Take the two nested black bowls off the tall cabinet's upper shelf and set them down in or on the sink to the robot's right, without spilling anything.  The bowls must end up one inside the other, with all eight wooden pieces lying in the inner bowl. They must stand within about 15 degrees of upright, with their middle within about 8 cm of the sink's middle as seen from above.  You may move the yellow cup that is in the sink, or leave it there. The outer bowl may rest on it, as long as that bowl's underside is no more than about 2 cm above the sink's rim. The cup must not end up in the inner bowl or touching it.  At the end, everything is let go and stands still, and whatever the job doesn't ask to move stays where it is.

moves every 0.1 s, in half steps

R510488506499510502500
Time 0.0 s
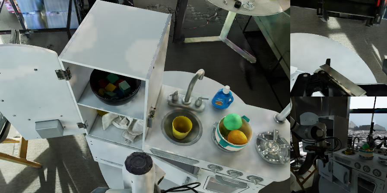C555 R504732289503599489400503497088e500622185

R523476513499520502500
R541452527500538506489
R556430538498552510489
R566412546497564514482
R570404550494570515492
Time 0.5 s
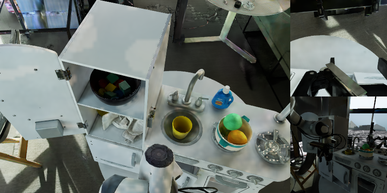C555 R513723294497600492403499523072e499621186

R570406556494574515485
R568412560492574514493
R565420568491574516487
R563426573491574516494
R562434581491574516489
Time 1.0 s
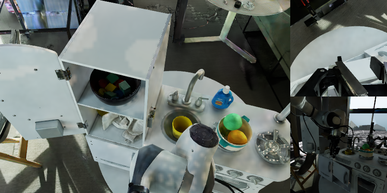C555 R527708304486599496424492565054e500619195

R560440587491574516495
R558450597493574517489
R555456604492574519494
R551468614492574519491
R550476622491574518500
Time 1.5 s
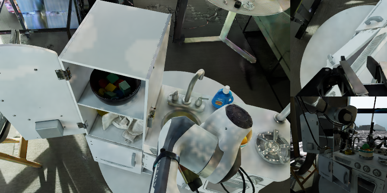C555 R537700322478597505463487592040e504618210

R546488631491572516494
R544498641493570517500
R538506634495562513500
R533512626497554512500
R525510599498540510500
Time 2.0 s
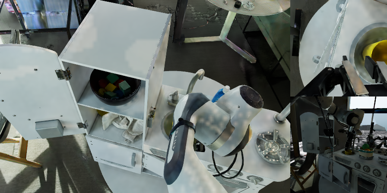C555 R544701342474596511502489599036e511620227

R516506578499530508500
R509500551500520504500
R506494533501512503500
R502492522501508503500
R500492517
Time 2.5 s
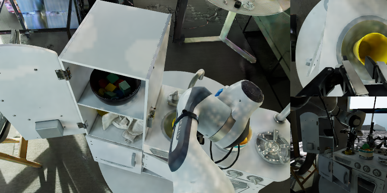C555 R546702349473595513512490599036e513621233

R498492514
R498494514
R497496512
R499500508
R498500504
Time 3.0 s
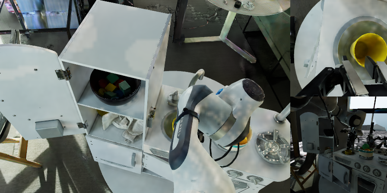C555 R546701350472595514514489598036e513621233

hold
hold
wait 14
R495514502500498500500
R491528505500496500500
R487550510
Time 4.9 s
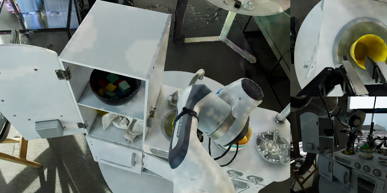C555 R545702351472595513513490599036e513622234

R485568516500494500500
R486578518
R487578521505496498500
R490566520505496498495
R493552517506496496500
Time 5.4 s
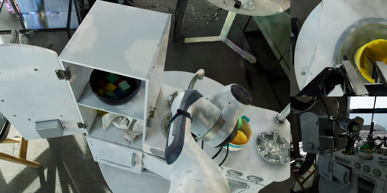C555 R542713352471595511513493599033e514623237

R497532514508496497465
R500520511508496497468
R503512510507496499471
R503510510507496499482
R503510510507496499493
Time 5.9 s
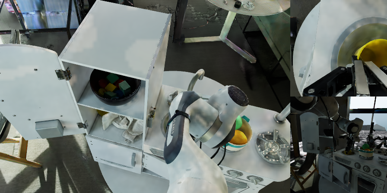C555 R541715353471595511512492599004e514623238

R503512508505496498500
R501510507505498498500
R502510505
R502510501
R501510498
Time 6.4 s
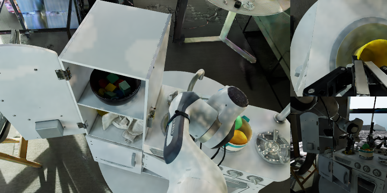C555 R542715354472595513511490599004e514623238

R502510496
R502510496
R499492497
R499472497
R500436496
R500400494
R503368477
R504354458
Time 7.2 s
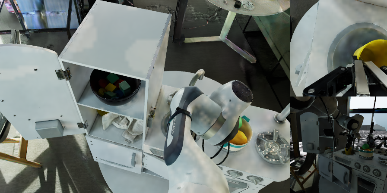C555 R541705354471595516510487599004e513622235

R507366440494504500496
R510384428492504499496
R510416433492504499496
R510440444490504498496
R510464459490504498496
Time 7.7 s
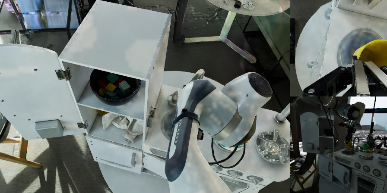C555 R542687346471594517509486599004e511619227

R508480471490504498496
R506488479490504498496
R506490481490504498496
R508490481490504498496
R508490481492504499496
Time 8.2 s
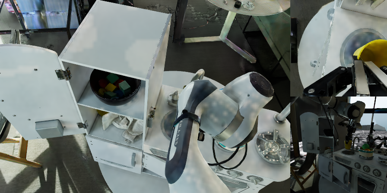C555 R542687344471595515509487599004e510619226

R505488487494504498496
R503488493
R500490496
R498494499
hold
